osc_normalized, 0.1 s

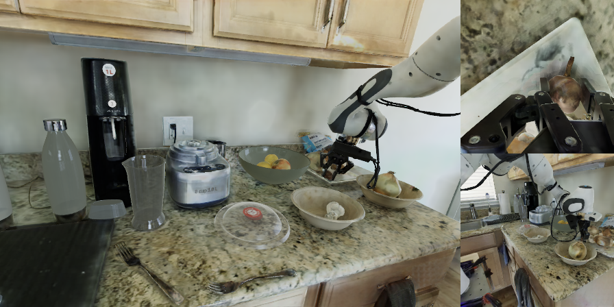R 743 -94 25, 23 7 -97, 59 79 19, 38. Camera 93 668 394, 87 -39 -31, -39 -92 6

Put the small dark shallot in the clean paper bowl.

[-0.017, -0.001, 0.022, -0.005, -0.002, -0.002, 1.00]
